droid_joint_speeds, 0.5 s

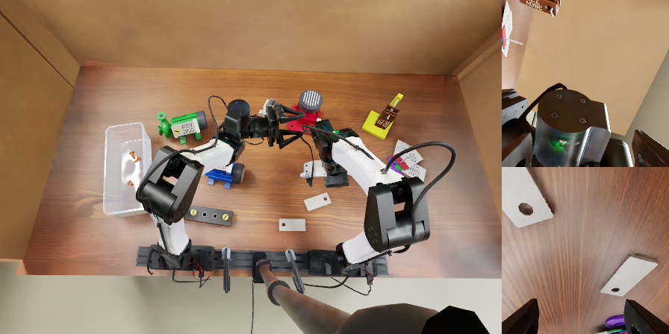R joints 16 96 61 -61 20 -76, 261 -239 89, -1 -36 -93, 100 2 -2, 55. L joints -28 108 59 46 55 -107, 360 -95 245, 13 -99 -2, 35 3 94, 63. Camera -37 23 930, 36 2 -93, 4 -100 -1

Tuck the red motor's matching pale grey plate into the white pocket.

[0.49, -0.20, -0.39, 0.17, -0.01, 0.05, 0.41, 0.00, 0.00, 0.00, 0.00, 0.00, 0.00, 0.33]
